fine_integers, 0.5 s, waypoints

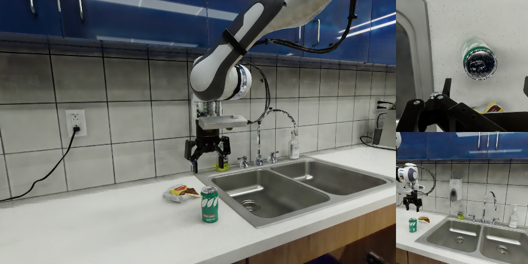R 506 196 166, 0 0 -100, -2 100 0, 88. Camera -46 459 373, 91 -38 -13, -39 -92 -3
50561,19552,16557,-293,31403,6,8760

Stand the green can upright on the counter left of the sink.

50377,19518,16400,-250,31400,-84,8760
